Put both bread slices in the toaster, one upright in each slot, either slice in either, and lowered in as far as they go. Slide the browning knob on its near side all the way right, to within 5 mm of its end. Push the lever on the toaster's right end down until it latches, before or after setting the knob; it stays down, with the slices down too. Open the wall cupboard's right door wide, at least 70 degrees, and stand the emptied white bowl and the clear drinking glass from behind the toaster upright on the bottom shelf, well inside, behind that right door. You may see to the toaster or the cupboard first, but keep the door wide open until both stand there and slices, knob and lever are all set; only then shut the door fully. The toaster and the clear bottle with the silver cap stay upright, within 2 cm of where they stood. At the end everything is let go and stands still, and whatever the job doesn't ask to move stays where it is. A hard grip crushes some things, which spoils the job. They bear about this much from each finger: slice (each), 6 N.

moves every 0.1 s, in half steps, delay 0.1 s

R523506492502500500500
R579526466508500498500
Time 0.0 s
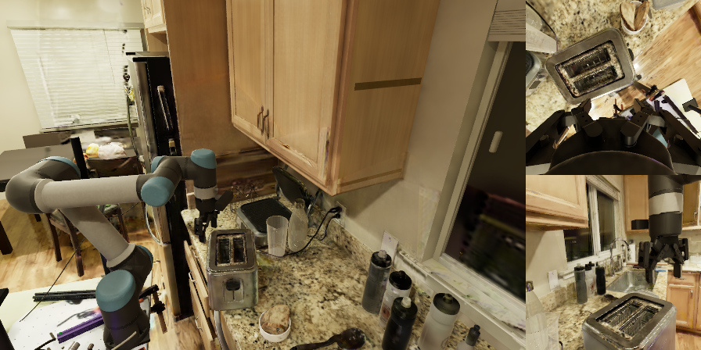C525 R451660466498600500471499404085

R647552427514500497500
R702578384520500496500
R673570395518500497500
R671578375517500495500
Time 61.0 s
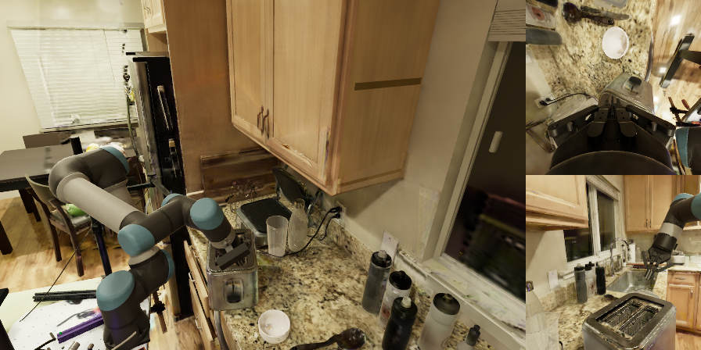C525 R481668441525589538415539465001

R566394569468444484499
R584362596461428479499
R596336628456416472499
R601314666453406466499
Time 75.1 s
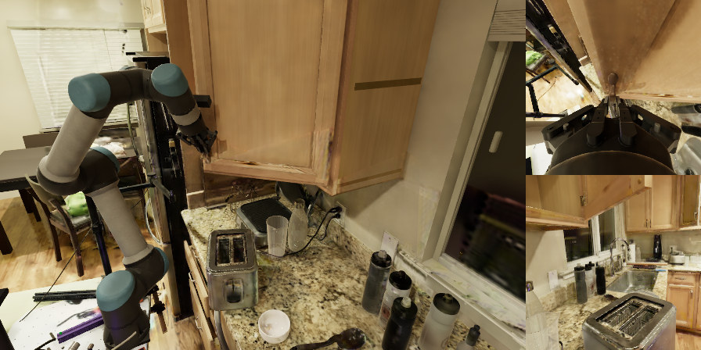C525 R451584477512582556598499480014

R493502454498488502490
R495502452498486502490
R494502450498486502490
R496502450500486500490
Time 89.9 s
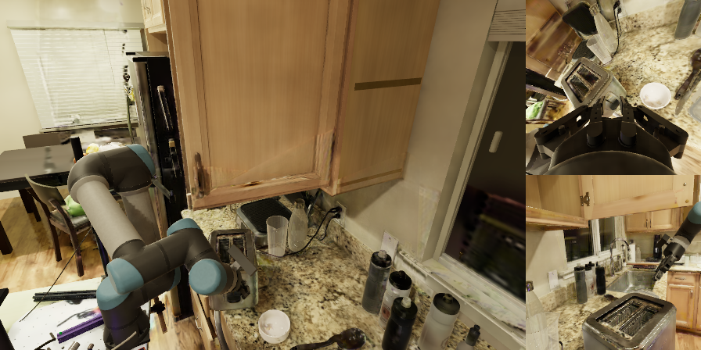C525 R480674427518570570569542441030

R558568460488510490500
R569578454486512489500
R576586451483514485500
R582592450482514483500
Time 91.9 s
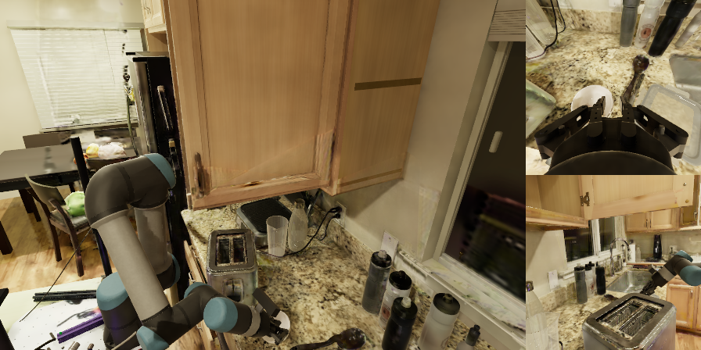C525 R513709412558571541558500418030

R500506502
R500506502
R500504502
hold
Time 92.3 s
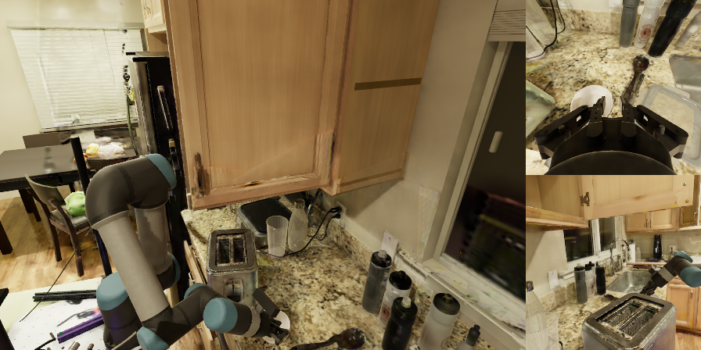C525 R513710412558570541558500418030

hold
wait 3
R502506500
R504514501
R507520503
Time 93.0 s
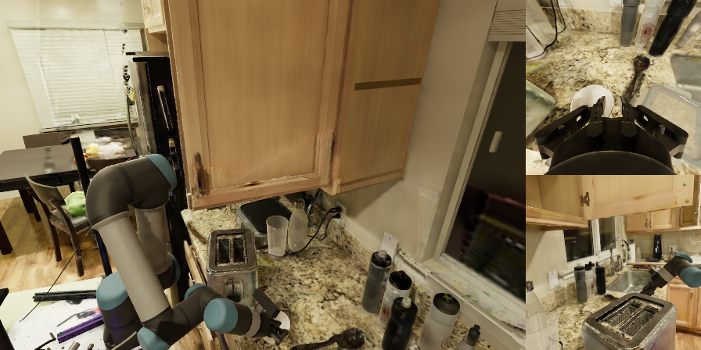C525 R513710412558570541558500418030

R507522503
R507522503
R505522503
R505520503
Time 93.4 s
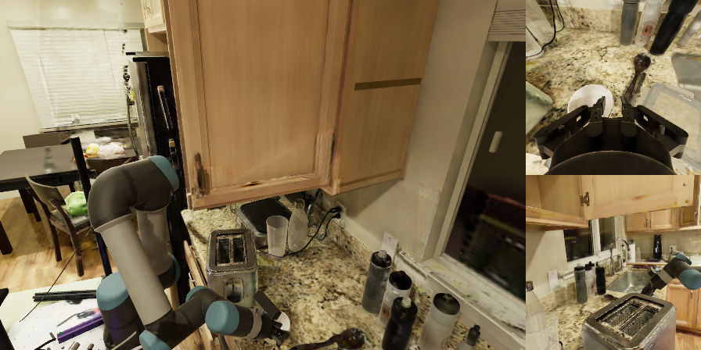C525 R514713413558570541558500418030

R505520503
R505518503
R505516503
R503514504
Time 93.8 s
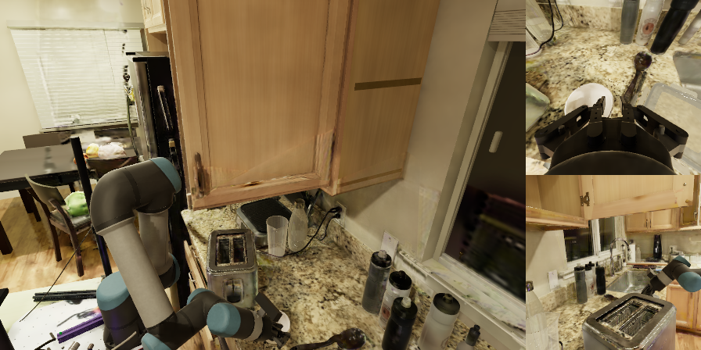C525 R515715413558570541558500418030

R503514504
R502512502
R502512502
R502510502
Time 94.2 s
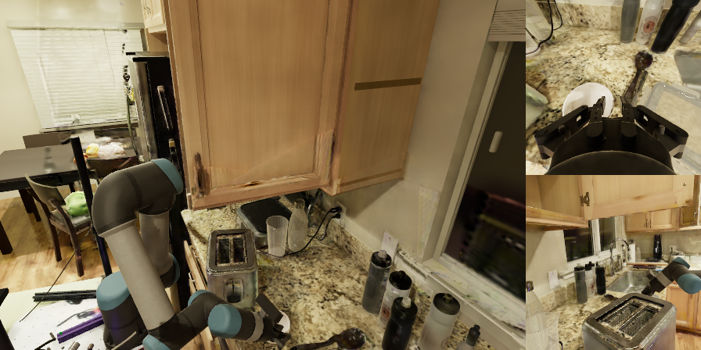C525 R515717413558570541558500418030

R500510502
R500510502
R500510502
R502510502
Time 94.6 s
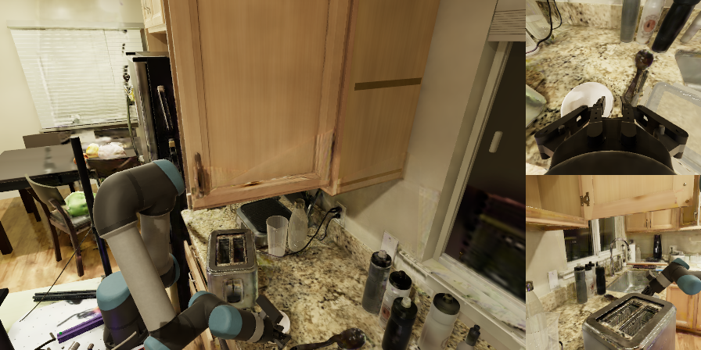C525 R516718413558570541558500418030

R502508502
R502508502
R502508502
R502508502
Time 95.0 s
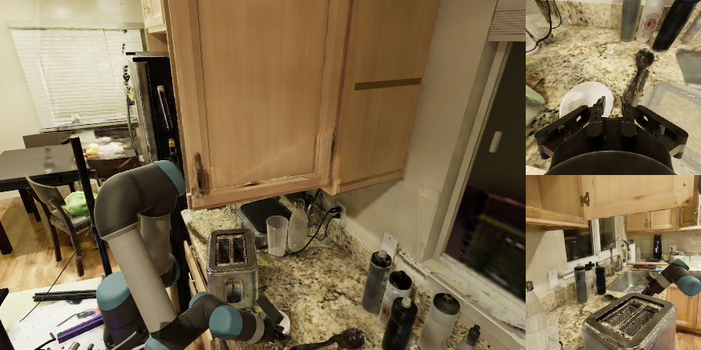C525 R516719414558570541558500418030

R502506500
R500506500
hold
hold
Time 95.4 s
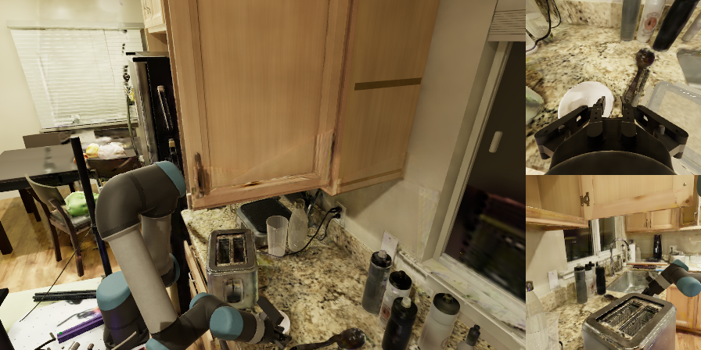C525 R516719414558570541558500418030

hold
hold
hold
R500500500498500500470
R500500500500500500470
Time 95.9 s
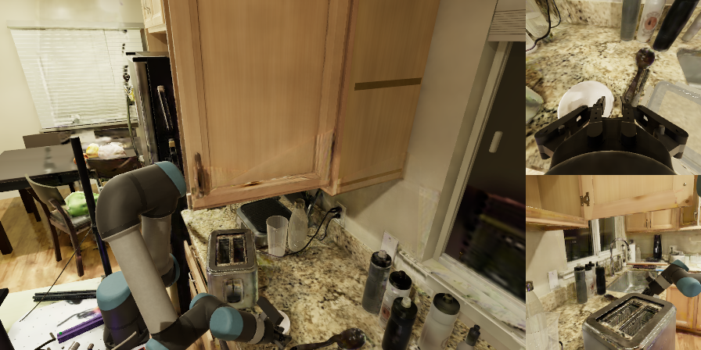C525 R516720414558570541558500418030

R500500500500500500470
hold
R500498500500500500478
R500498500500500500492
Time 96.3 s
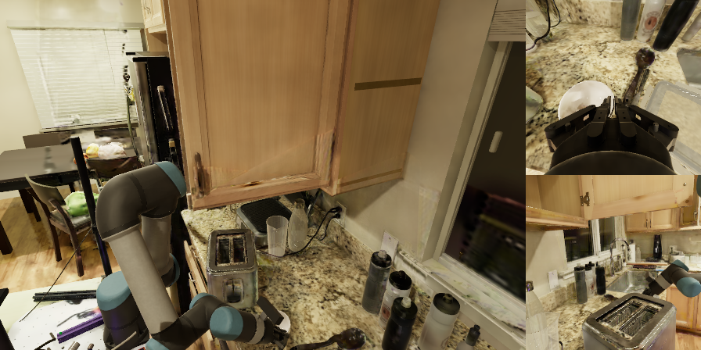C525 R516720414558571541558500418008

R500498500500500500493
R500498500500500500493
R500498500500500500493
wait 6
R502488500
R502476500
R500466500
R500458500
